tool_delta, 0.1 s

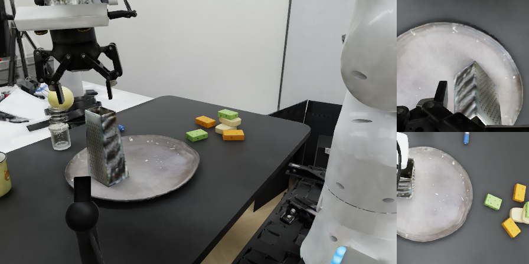R -216 188 582, 5 100 1, -98 5 -19, 88. Camera 427, 0 40 92, 100 -1 0

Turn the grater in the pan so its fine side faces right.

R447499506498499547500
